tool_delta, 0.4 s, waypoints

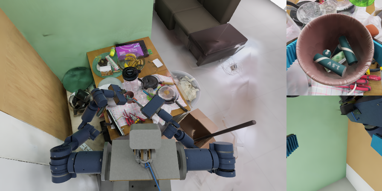R -10 909 509, -75 0 66, -66 -2 -75, 92. L -97 1033 583, 61 71 34, 48 0 -87, 80. Camera 1288, 1 87 49, 100 -2 0

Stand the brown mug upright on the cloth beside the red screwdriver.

R501500497 L480500519504499495459
